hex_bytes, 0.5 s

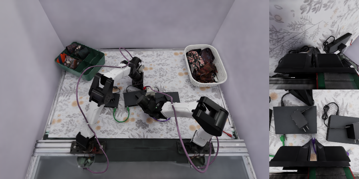R 66 919 434, -10 70 70, 99 0 14, 12. L 38 934 575, 48 87 3, 87 -48 -15, 0. Camera 950, -2 85 52, 100 2 0

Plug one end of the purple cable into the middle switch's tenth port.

7EC82080682A7EA7D9FFF7FD8007FF7FF802801FFF
